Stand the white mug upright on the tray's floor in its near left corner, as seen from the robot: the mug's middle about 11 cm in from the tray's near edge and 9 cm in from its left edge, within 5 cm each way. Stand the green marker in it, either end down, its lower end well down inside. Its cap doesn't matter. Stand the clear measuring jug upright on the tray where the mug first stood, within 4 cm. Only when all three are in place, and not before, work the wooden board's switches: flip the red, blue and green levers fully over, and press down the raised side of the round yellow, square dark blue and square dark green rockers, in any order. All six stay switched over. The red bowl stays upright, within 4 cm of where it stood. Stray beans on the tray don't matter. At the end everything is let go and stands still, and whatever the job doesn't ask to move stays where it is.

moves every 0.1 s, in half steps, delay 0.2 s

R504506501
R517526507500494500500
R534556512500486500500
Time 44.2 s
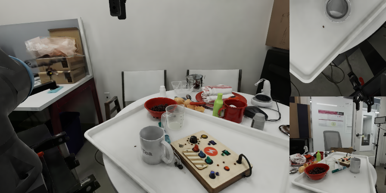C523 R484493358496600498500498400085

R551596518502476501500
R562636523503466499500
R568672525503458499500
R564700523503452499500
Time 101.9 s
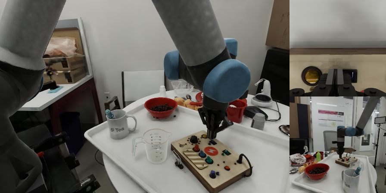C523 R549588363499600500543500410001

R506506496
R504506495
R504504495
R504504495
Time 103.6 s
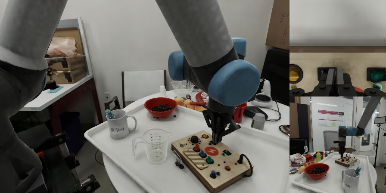C523 R552587357499600500543500410001

R521494463
R521494463
R518500471
R515506478
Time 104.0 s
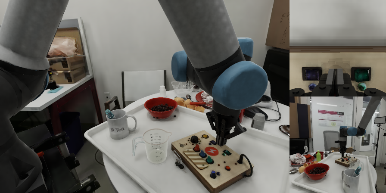C523 R554587354499600500543500410001

R510510485
R508512490
R507510492
R507510494
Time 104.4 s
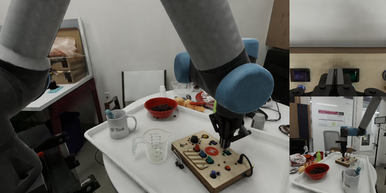C523 R555588351499600500543500410001

R504508495
R504506495
R504504495
R504502495
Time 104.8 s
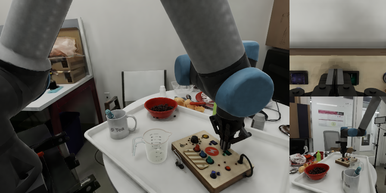C523 R555589351499600500543500410001

R501492496
R500482496
R477456504
R452432511
R452438511
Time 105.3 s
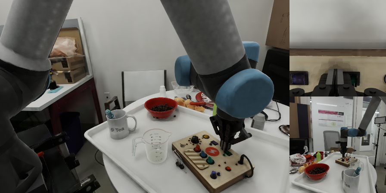C523 R555589351499600500543500410001

R461452510
R473470509
R485482505
R490490504
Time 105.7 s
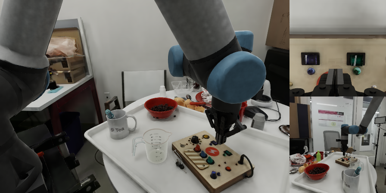C523 R551582352500600500543500410001

R494492504
R495494502
R497496503
hold
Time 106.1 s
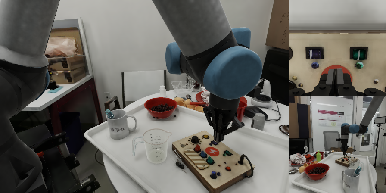C523 R550581352500600500543500410001

hold
hold
hold
hold
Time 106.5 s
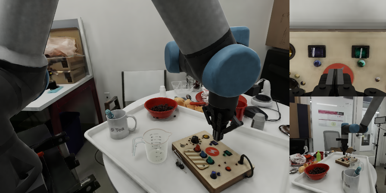C523 R549581353500600500543500410001

R490508503
R481512505
R471518508
R463522511501502498499
R461524512
R458524513
R456526513
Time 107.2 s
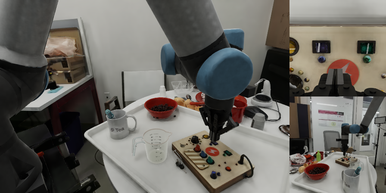C523 R546582354500600500542500409001

R463522511
R467522506
R471520501
R475518497
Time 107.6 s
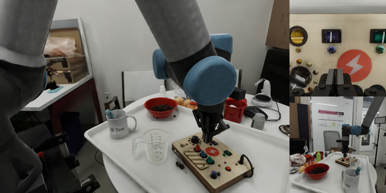C523 R541585355501600500542500409001

R478514496
R483510495
R485508494
R487506495
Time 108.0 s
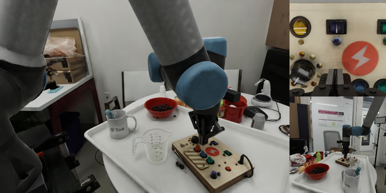C523 R539586355501600500542500409001

R488504493
R491502494
R493500495
R501488498
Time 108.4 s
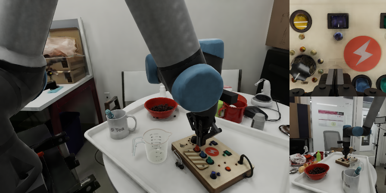C523 R537587354500600500542500409001

R509476499
R505476493
R500478485
R496482479
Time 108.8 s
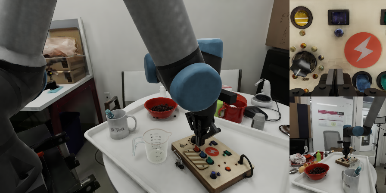C523 R537586354500600500542500409001

R490488472
R487492469
R484496465
R484498465
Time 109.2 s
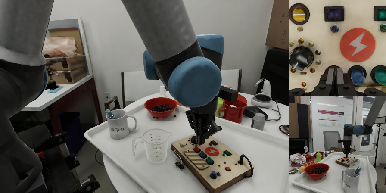C523 R536584352500600500542500409001

R484500465
R484502465
R484504465
R488512470
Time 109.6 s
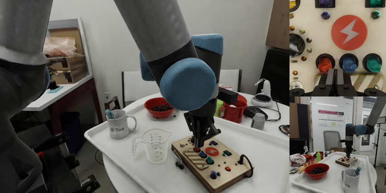C523 R533584348500600500542500409001

R493520475
R501520486
R509520493
R513516499
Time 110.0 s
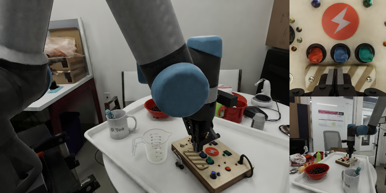C523 R532585345501600500542500409001

R514512501
R516506502
R516504502
R516504504
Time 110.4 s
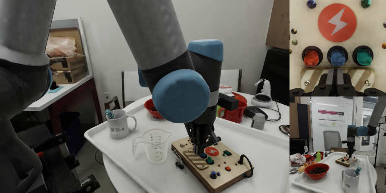C523 R533586345500600500542500409001

R513502505
R511502504
R507502503
R497502497
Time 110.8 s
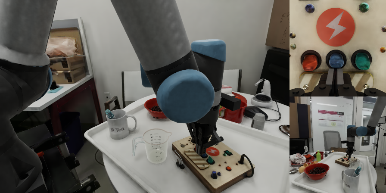C523 R535586345501600500542500409001

R487502490
R488502482
R493500475
R499500471
